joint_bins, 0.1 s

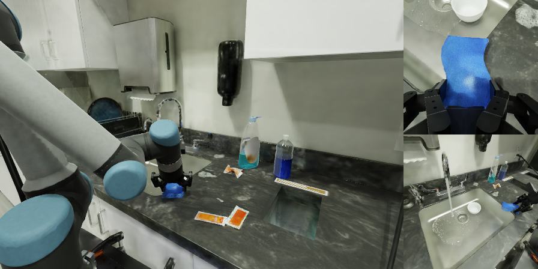R joints -219 -101 151 -148 -63 -72, 387 3 21, 38 27 -88, 58 -82 0, 59. Camera -90 -431 413, 80 53 -28, 55 -84 -1

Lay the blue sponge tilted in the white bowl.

128 123 126 135 129 128 57
